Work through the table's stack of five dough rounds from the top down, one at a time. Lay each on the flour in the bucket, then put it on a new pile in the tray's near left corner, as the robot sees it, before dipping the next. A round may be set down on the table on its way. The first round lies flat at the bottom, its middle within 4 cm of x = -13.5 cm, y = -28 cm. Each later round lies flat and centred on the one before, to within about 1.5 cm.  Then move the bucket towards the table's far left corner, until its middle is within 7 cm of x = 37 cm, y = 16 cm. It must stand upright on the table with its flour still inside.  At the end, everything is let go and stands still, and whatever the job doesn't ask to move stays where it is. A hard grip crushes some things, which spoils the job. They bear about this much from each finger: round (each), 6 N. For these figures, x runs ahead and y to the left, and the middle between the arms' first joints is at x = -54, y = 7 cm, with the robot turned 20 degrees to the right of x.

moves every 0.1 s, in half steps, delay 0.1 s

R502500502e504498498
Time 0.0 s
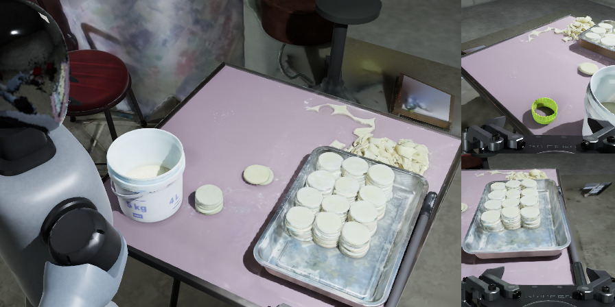C542 R539751415539558571587502450103e425721332 L400750589580557521526500403104e291720498

R505500507498496500500e515494496
R509502513496492500500e531488491
R514504520494490499500e543482489
R519506528490486501500e560476486
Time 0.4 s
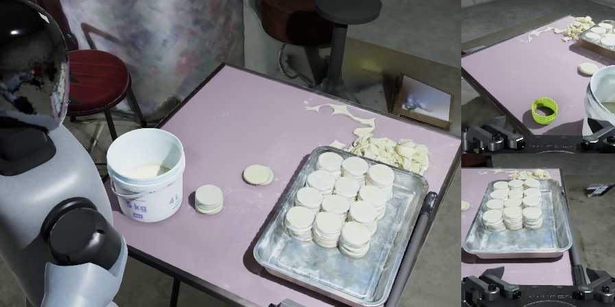C542 R540750418537559571588501453103e429720331 L400750589580557521526500403104e291720498

R522508537488482499500e576470488
R524508543488480499500e583466491
R525512551488478501500e595462496
R525514563486474501500e608460504
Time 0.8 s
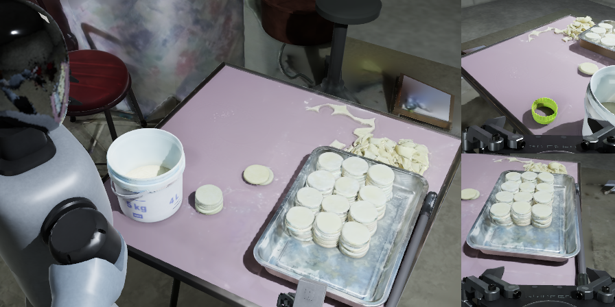C542 R545751426528565571594497466103e445713329 L400750589580557521526500403104e291720498

R525516571484472498500e617458513
R522518581484470498500e622456525
R517524590484470500500e627456538
R511528600484468500500e629458552
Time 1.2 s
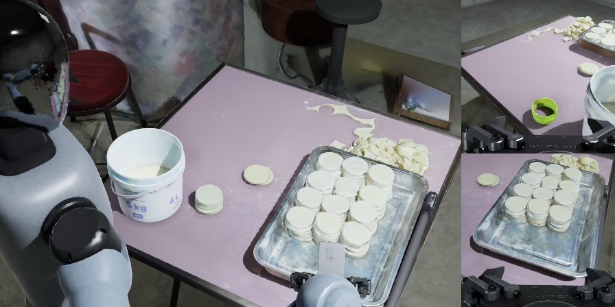C542 R549754443514572568599493487103e470705333 L400750589580557521526500403104e291720498

R504532609484466498500e630460566
R494534616484464498500e626464580
R483538621484464498500e621470595
R470542626484464498500e613476609
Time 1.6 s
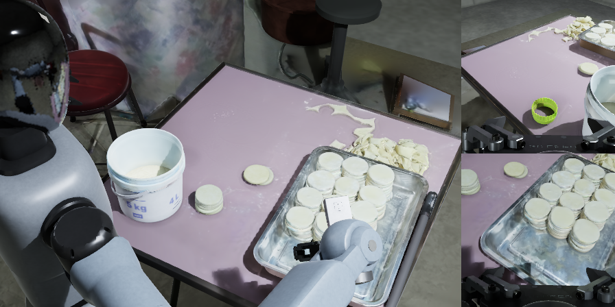C542 R549760467499579561599492513103e496697348 L400750589580557521526500403104e291720498

R460544627486462499500e604478620
R450544629488462499500e593484629
R436550626486464499500e580492635
R425552623488464499500e566498640
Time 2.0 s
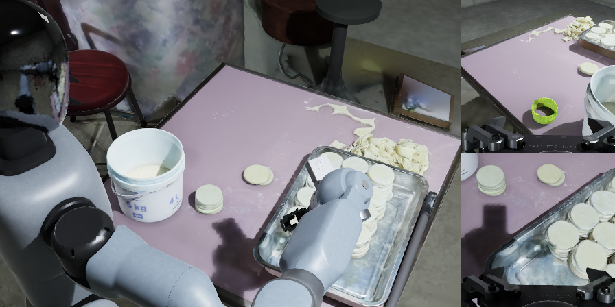C542 R539769494485585550591493541103e517693372 L400750589580557521526500403104e291720498

R415552618490464501500e551504640
R408552609490466501500e537508639
R403550600492468499500e526512636
R398546592494468499500e512514628
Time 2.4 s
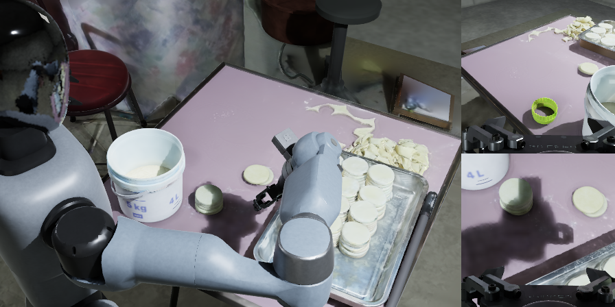C542 R520779518473588539577496563103e527693401 L400750589580557521526500403104e291720498

R399544582494470499500e503516621
R400540572494474501500e496516612
R405536560496476502500e490516597
R414530549496480502500e487516583
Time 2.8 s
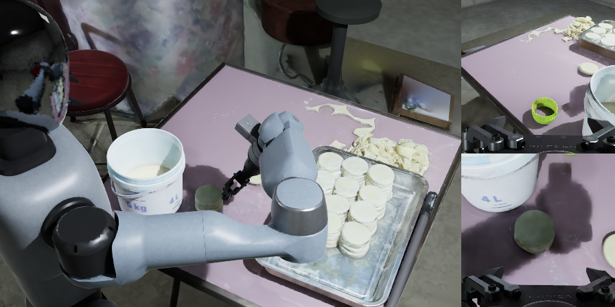C542 R498787535466589529562498578103e528696425 L400750589580557521526500403104e291720498

R426526538496484500500e486514571
R440520530498486500500e486512555
R457514522498490500500e490508539
R479510512e494506521
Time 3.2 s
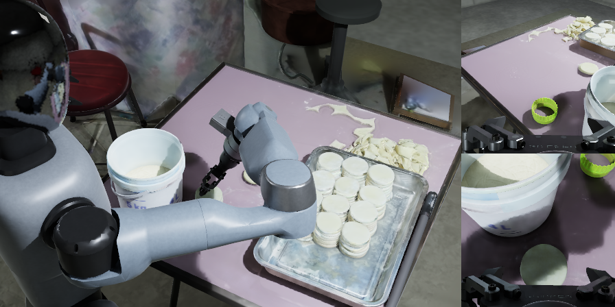C542 R484791543463590523553500585103e525698438 L400750589580557521526500403104e291720498

R494506503e497502506
hold
hold
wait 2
R500506498500496500480
